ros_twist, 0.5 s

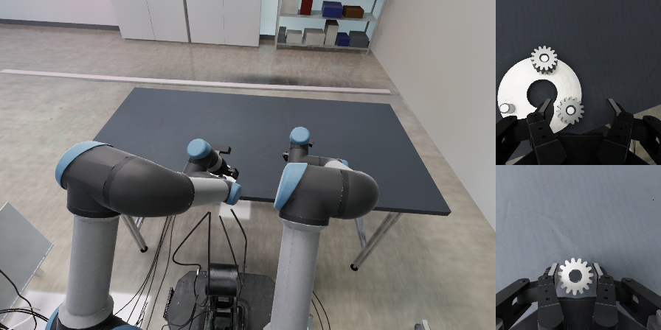R 819 -205 54, 37 -11 -92, -38 -93 -4, 40. L 691 108 83, 38 -30 -87, -28 -94 20, 62. Camera -82 -15 947, 70 3 -71, 8 -100 3

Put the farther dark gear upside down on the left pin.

right_twist: {linear: {x: -0.074, y: 0.167, z: 0.103}, angular: {x: 0.84, y: 0.57, z: -0.54}}
right_gripper: {position: 0.000}
left_twist: {linear: {x: 0.024, y: -0.025, z: 0.108}, angular: {x: -1.17, y: 0.28, z: 0.34}}
left_gripper: {position: 0.062}
